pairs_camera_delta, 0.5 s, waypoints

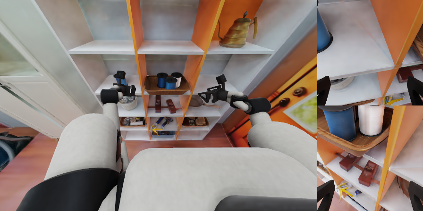R 297 -87 573, -52 -29 80, 83 -40 39, 89. L -206 -117 613, 16 -30 94, 98 14 -12, 89. Base. Camera 148, 0 -70 -72

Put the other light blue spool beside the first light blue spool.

R: position x=+0 y=+0 z=+0 grip=+1 | L: position x=+180 y=-8 z=-6 rotation rx=-1.0 ry=+18.3 rz=+20.3 grip=+1 | base forward=+0 left=+0 turn_left=+0.0
